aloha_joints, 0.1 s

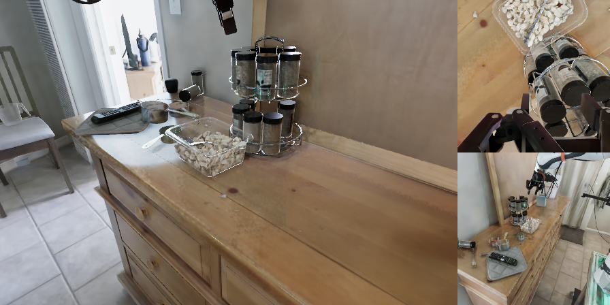R joints -8 5 -7 -100 3 124 19, 647 -172 295, 30 -4 -95, 55 82 14, 58. Camera 283 -586 332, 58 66 -48, 75 -66 -2
[-0.144, 0.092, -0.131, -1.750, 0.045, 2.156, 0.333, 0.66]

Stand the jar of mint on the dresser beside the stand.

[-0.156, 0.234, -0.141, -1.555, 0.065, 2.155, 0.409, 0.66]
